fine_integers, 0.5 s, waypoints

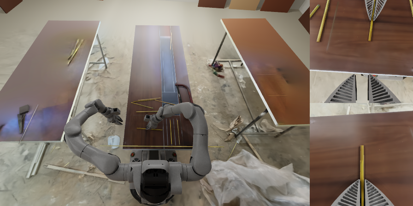R 483 66 17, 3 40 -91, 100 -8 0, 6. L 508 299 77, 3 -42 -91, -100 -8 1, 25. Camera -179 18 1380, 57 -1 -82, 0 -100 2
48322,6608,1702,-20709,-19205,-4389,640,50821,29938,7683,20630,-19014,4512,2500

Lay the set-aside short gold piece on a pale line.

48275,6191,2900,-20899,-19045,-4424,0,50821,29944,7681,20644,-19015,4510,2642
